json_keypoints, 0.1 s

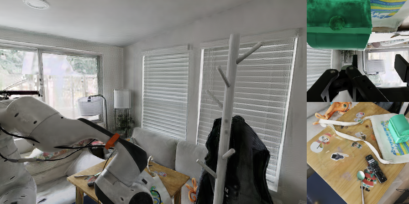R 361 -177 135, 45 77 -46, -87 50 -1, 55. Camera -54 -733 618, 71 70 -13, 70 -71 3
{"arm": {"points": [307.4, -269.2, 189.8, 393.8, -195.8, 135.4, 328.8, -158.3, 134.6]}}

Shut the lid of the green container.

{"done": true}
